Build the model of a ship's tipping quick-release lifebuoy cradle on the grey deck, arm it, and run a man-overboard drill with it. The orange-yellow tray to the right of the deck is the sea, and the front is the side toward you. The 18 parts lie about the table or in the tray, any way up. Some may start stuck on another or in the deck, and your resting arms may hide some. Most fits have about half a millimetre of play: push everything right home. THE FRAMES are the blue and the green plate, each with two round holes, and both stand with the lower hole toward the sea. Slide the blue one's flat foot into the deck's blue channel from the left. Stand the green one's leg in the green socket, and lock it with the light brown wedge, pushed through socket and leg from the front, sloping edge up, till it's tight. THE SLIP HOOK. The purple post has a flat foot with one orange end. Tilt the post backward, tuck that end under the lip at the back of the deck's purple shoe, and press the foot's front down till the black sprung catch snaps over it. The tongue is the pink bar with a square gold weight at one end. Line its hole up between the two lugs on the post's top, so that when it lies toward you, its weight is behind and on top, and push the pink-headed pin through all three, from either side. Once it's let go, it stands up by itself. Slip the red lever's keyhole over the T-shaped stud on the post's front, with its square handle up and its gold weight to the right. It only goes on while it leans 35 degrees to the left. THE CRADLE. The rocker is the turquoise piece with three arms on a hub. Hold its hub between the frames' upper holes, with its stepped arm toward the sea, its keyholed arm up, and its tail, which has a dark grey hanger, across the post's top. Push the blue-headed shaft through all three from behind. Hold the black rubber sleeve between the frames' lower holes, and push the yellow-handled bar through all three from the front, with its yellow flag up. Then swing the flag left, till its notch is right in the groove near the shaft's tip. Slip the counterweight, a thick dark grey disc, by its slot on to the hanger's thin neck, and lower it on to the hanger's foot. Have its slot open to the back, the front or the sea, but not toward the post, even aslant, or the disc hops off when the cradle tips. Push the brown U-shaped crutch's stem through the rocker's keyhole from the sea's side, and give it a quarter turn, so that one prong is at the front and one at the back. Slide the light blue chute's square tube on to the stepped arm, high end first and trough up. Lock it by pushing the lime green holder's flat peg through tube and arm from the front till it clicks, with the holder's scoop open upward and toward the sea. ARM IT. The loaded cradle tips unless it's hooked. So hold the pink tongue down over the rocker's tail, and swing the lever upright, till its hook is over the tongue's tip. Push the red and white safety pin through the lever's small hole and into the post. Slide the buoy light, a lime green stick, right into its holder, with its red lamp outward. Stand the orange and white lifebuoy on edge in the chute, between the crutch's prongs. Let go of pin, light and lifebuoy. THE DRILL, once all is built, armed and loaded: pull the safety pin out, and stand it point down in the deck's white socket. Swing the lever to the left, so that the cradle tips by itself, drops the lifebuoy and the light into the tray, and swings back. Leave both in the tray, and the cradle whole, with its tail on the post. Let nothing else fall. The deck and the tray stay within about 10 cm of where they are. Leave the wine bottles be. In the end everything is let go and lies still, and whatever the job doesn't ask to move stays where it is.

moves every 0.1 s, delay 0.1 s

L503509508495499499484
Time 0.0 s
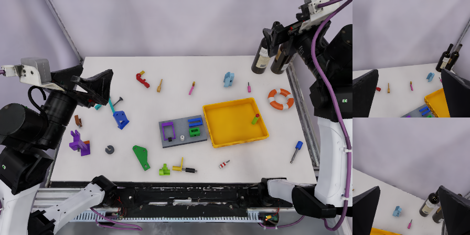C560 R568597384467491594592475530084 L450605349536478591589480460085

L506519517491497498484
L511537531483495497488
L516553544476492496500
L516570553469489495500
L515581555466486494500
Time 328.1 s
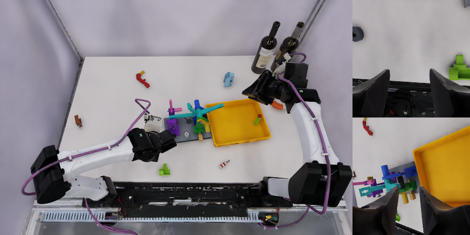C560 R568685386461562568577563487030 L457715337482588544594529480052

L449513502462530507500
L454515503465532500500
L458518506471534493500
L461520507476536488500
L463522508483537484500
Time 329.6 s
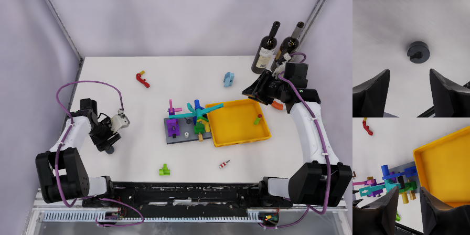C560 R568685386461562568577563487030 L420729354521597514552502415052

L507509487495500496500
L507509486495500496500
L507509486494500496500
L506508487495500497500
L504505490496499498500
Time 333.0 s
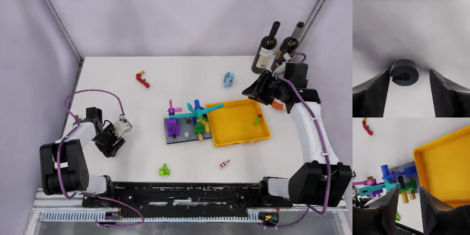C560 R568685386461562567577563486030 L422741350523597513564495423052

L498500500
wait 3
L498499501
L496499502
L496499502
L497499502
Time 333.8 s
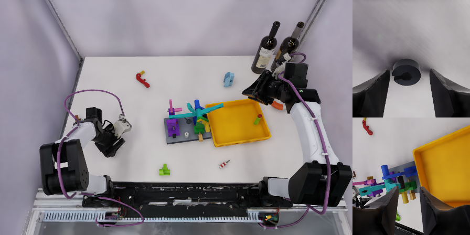C560 R568685386461562567577563486030 L421741350522597514565496424052

L498499502
L498499502
L498499502
L498499502
L498499502
L498499502
L498499502
L499499502
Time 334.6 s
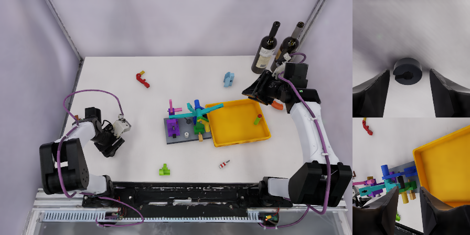C560 R568685386461562567577563486030 L421741351522597513564496423052

hold
hold
L500499501501499501460
L500499501501499501460
L500499501501499500460
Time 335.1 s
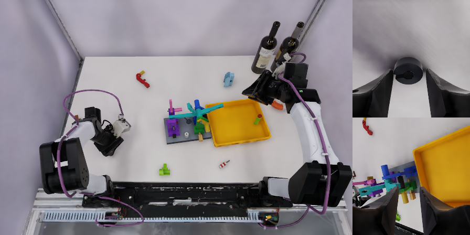C560 R568685386461562567577563486030 L420741351521597513564496423038

L501499501501499500463
L501499501501499500463
L501499501501499500463
hold
hold
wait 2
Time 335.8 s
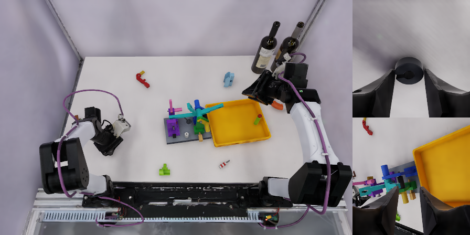C560 R568685386461562567577563486030 L420741351521597513565497424038

hold
hold
hold
L501501499
L501501498
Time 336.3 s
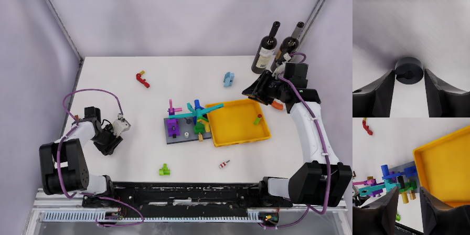C560 R568685386461563567577563486030 L420741351521597514565497424038

L501501498
L501501498
L501501499
L501501498
R500500500500500500522 L502490502500500499490
R500501500500500500522 L502480506502500499490
R499500501500500500517 L510467520507500496490
R498500502 L517455537513500494490
R491497510503502500500 L532448555519501489490
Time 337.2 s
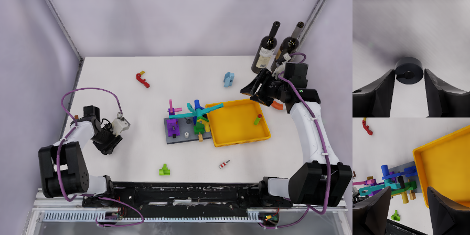C560 R568685386461563567577563487052 L421735354521596518565500424038

R485494517506504500500 L543446565523502484490
R472486531511508502500 L552444565524503480490
R463479543516513505500 L556441566526504478490
R451470549520517511500 L559436563526505477490
R443461552524520516500 L562431560526507476490
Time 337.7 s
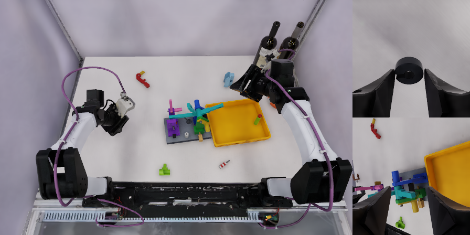C560 R556683392460557572576564491052 L434721372536586537564507423038

R438452545526522524500 L564426554525509475490
R436445539527522531500 L566422549525511474490
R436445524526521540500 L568419541523513474490
R437445514525520546500 L569417534522515474490
R442450496523517554500 L569414526521517474490
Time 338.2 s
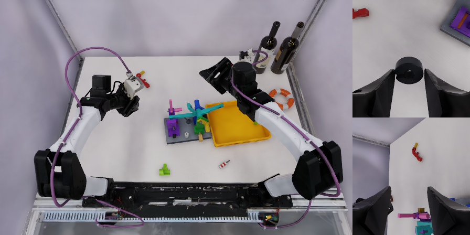C560 R522673401459525588553585501052 L458698388561561551557510419038

R448451482521515559500 L568412519521518474490
R465454467518512563500 L567410510520519475490
R479453458515510566500 L566408503520521475490
R498453457511508564500 L562409495519522476490
R509453458508506562500 L558410489518522477490
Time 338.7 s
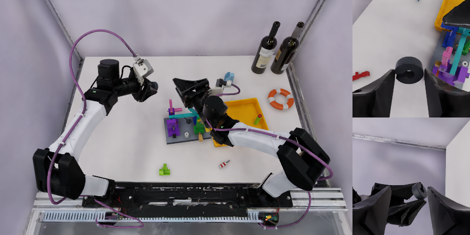C560 R498670386460490591499599511052 L481674390583534544543511410038

R517456473506505552500 L547422486516519481490
R519461485504504542500 L538432486514517484490
R517470502503504527500 L524450491511512489490
R513478510501504516500 L515463496509508492490
R510484511501503509500 L509473500508505495490
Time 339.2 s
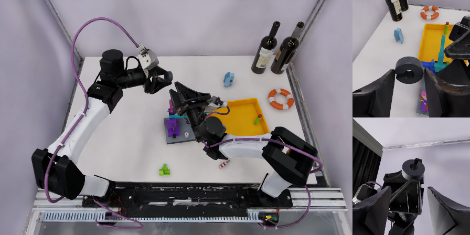C560 R498662379470472591461591515052 L493658386593517532530513405038

R507486508501502507500 L508477502507503496490
R507488507501502506500 L507478503508503496490
R507490506501502505500 L507478503508502496490
R506490506501502505500 L506480502507502497490
R506490506501502505500 L504485501506501498490
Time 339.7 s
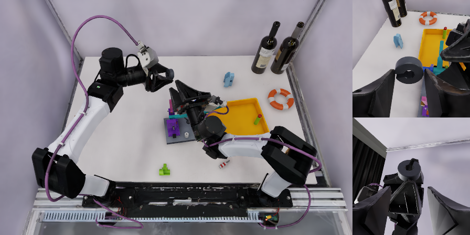C560 R498660380470471591459590515052 L494655386594514530528515405038

R506491505501502504500 L502491501503501499490
R505493503500502503500
R503496501 L499503501
R502497500 L499504501
R501498500 L498503500
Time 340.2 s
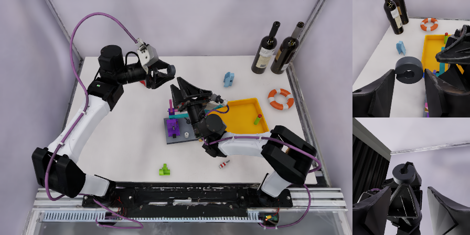C560 R500658381473470592456588516052 L495651387595511529527519406038

L498503500
L498503500
L499503500
L499503500
L499502500
L499503500
R499498502502500500500 L499502500
R498496504503501500500 L499502500
R495492508505501499500
R492490512506502499500
